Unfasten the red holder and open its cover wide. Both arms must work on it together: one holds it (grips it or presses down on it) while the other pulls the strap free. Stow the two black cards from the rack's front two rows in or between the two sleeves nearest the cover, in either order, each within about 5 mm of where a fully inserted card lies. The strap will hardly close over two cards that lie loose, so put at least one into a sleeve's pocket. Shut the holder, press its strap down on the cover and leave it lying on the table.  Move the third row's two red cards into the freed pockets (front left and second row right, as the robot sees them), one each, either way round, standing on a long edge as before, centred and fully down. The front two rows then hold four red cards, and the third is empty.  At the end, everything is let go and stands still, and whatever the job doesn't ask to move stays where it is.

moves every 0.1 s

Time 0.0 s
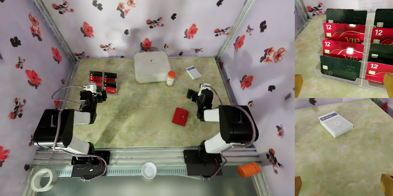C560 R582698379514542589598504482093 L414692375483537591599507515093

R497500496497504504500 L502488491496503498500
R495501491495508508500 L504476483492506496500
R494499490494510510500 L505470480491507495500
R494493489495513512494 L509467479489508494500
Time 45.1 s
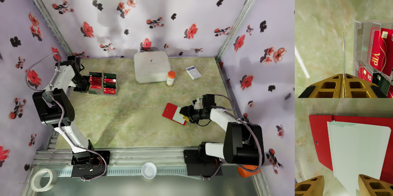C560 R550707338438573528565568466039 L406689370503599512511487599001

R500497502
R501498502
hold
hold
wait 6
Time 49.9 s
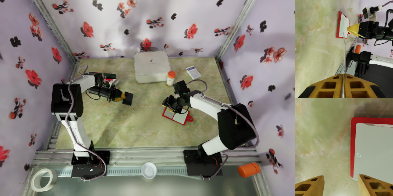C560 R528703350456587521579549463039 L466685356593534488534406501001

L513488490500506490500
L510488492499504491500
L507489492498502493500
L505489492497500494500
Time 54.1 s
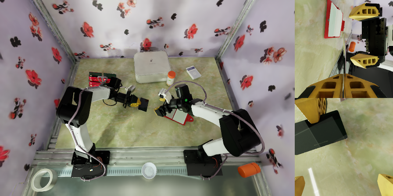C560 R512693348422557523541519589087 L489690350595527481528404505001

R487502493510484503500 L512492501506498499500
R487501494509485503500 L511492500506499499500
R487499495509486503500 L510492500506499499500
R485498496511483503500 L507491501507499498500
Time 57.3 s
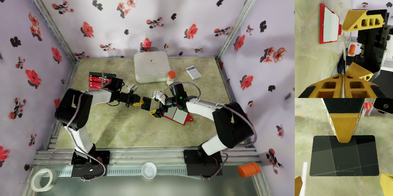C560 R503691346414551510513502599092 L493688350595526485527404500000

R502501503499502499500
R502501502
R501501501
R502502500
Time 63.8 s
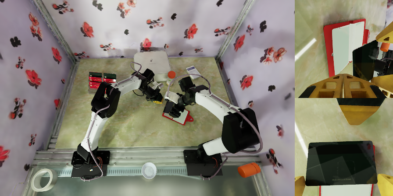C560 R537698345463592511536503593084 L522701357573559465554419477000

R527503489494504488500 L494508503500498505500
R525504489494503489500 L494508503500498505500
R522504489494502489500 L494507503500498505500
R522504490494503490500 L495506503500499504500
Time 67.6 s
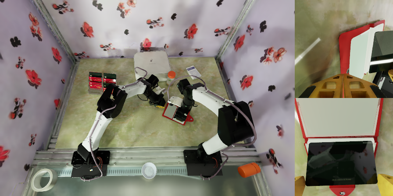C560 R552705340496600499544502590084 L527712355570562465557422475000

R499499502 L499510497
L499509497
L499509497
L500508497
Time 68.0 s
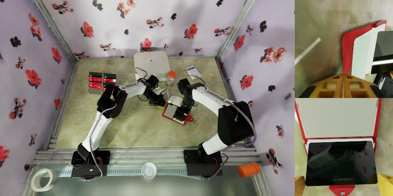C560 R551704341496600500544502590084 L527713355570562465557422476000

L500506497
L499506497
L498506497
L498506497499500503500
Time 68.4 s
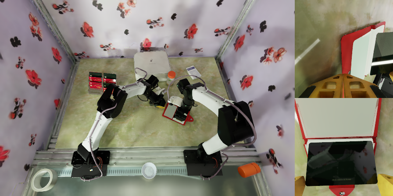C560 R551704341496600499544502590084 L528713355571562465557421476000

L498506497500501503500
R499501501 L498506496500501503500
R497501501 L498506497500500503500
R496501501 L498506497
R496501502 L498506496500500503500
R497502502 L498506497500500503500
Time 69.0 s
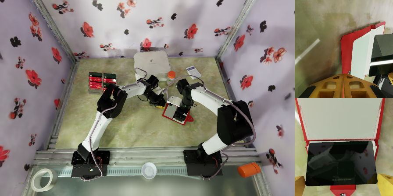C560 R550705340496600499543503590084 L528713355571562465557421476000

R498503502 L498506496500501503500
R499504502 L498506496499501503500
R499505502 L498506497500500503500
R500504502 L498506497
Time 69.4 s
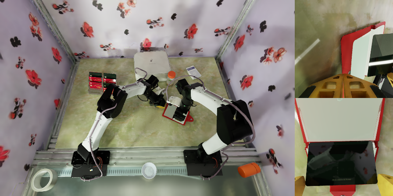C560 R550705341496600499543502590084 L528713355571562465557421476000

R500504501 L498506497
R500504500 L498506497499500503500
R500503500 L498506497
R501503499 L498506497500500503500
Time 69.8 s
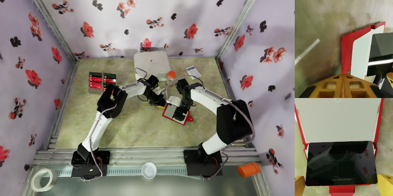C560 R550705341496600500543502590084 L528713355571562465557421476000

R501503499 L498506497
R501503498 L498506497
R501503497 L498506497
R502503496 L498506497
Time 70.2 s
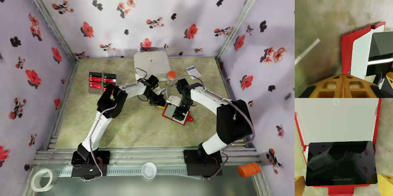C560 R550705342496600501544501590084 L528713355571562465557421476000

R502503496 L498506497
R501501498 L498506497499500503500
L498506497499500503500
L498506497
L498506497
R500501499 L498506497
R500503499 L498506497
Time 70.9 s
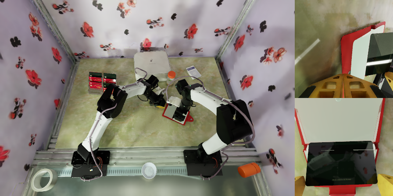C560 R550706341496600500544502590084 L528713355571562465557421476000

R501503499 L498506497
R501502499 L498506497
R500503499502501504500 L498506497
R499505500504501509500 L498506497
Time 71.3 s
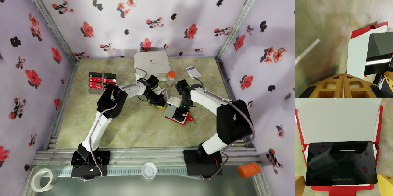C560 R550707341495600501544501590084 L528713355571562465557421476000

R498506500506500513500 L498506497
R496506500506500516500 L498506497
R495506501507499517500 L498506497
R493506502507498517500 L498506497
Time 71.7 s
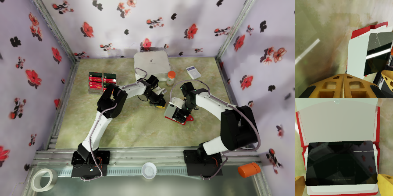C560 R550708341483598507546501589084 L528713355571562465557421476000

R491505503507497517500 L498506497
R489504504507496518500 L498506497
R487503504508496518500 L498506497
R486501504509496519500 L498506496
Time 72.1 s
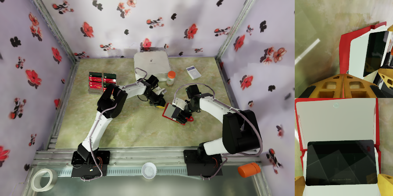C560 R550710341471595513547502588084 L528713355571562465557421476000

R486499504507496515500 L498506497
R488497503505496511500 L498506497
R490495502503496508500 L498506497
R492496501502496506500 L498506497
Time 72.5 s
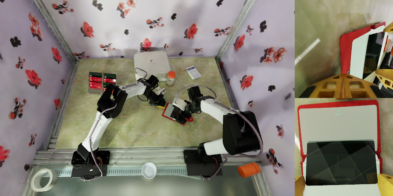C560 R548711342465592516546503589084 L528713355571562465557421476000

R493496500502497506500 L498506497
R494496501502497505500 L498506497
R495496501502498504500 L498506497
R497496502502498503500 L498506497
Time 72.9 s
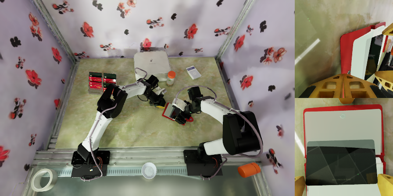C560 R547711341461591515544504590084 L528713355571562465557421476000

R498496502 L498506497
R499497502 L498506497
R499497502 L498506497
R500497502 L498506497
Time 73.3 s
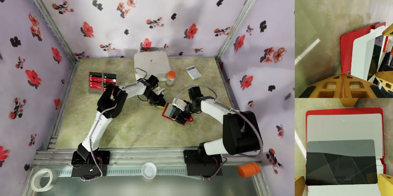C560 R547710341460590515543504590084 L528713355571562465557421476000

R500498502 L498506497
R500498502 L498506497
R500498501 L498506497
R500499501 L498506497
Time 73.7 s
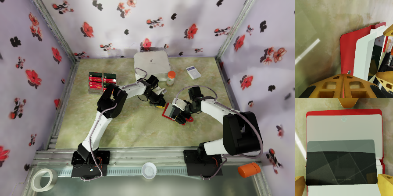C560 R546710341459590516543504590084 L528713355571562465557421476000

L498506497
L498506497
L498506497
R501501502 L498506497
R501502503 L498506497
R501502504 L498506497
R500503505499500499500 L498506497
R499503506 L498506497
R497504507 L498506497
R495504507 L498506496500501503500
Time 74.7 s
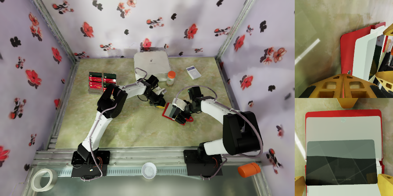C560 R546710342459590516543504590084 L528713355571562465557421476000

R495503508 L498506497
R495502507 L498506497
R496502506 L498506497
R497502506 L498506497
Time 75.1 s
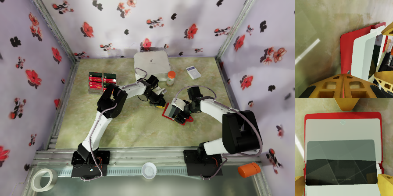C560 R546711342459590516543503590084 L528713355571562465557421476000

R498501506 L498506497
R498501506 L498506497
R498501505 L498506497
R499501504 L498506497
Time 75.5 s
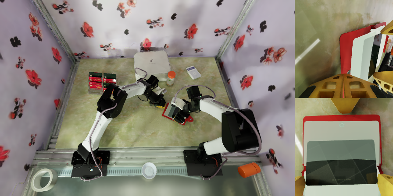C560 R545711343459590516543504590084 L528713355571562465557421476000

R501501502 L498506497
R502501501 L498506497
L498506497
L498506497
L498506497
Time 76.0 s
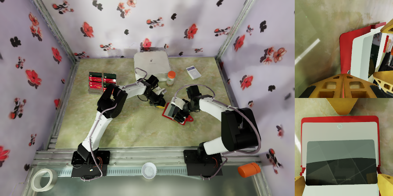C560 R545711344459590516543504590084 L528713355571562465557421476000

L498506497
L498506497
R498501500 L498506497
R495501502500501501500 L498506497
R492502503 L498506497
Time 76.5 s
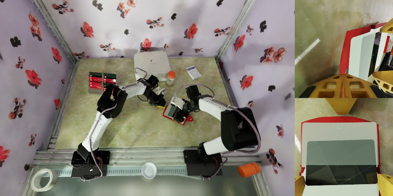C560 R545711344460590516544504590084 L528713355571562465557421476000

R490501503501500503500 L498506497
R489501504 L498506497
R489501504 L498506497
R491500503 L498506497
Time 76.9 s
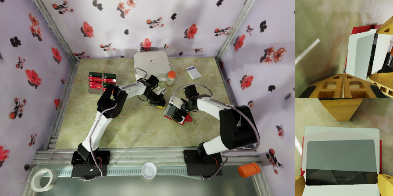C560 R543712345460590516544504590084 L528713355571562465557421476000

R491500504 L498506497
R490499504 L498506497
R489499505 L498506497
R490499504 L498506497
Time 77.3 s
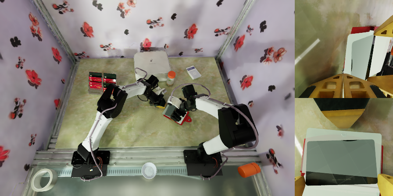C560 R540712346460590516544504590084 L528713355571562465557421476000

R493499504 L498506497
R494499503 L498506497
R494499503 L498506497
R494499503 L498506497
